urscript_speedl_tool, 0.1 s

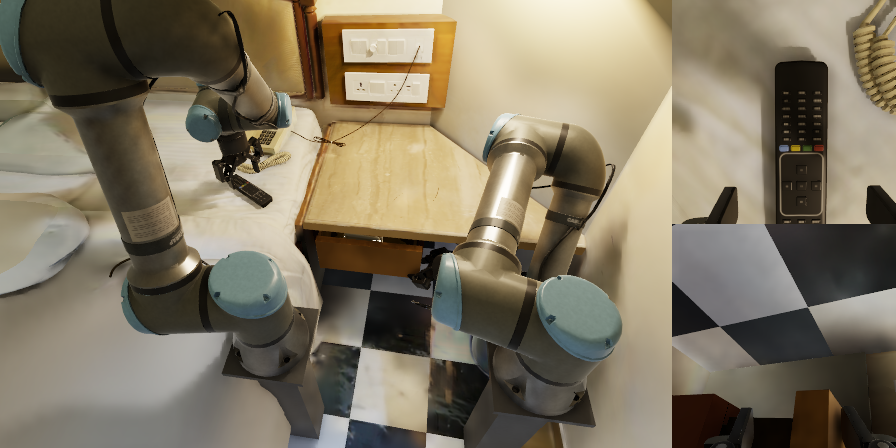R 166 1023 728, -51 70 50, -58 15 -80, 60. L -317 735 860, 0 100 0, 67 0 74, 84. Camera 851, -6 74 67, 100 8 0

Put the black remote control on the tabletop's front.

speedl(in_tool([-0.006, -0.022, 0.018, 0.10, -0.07, 0.07]), a=5) # right
rq_move(80) # right
speedl(in_tool([0.000, 0.000, -0.010, 0.00, 0.00, 0.00]), a=5) # left
rq_move(11) # left
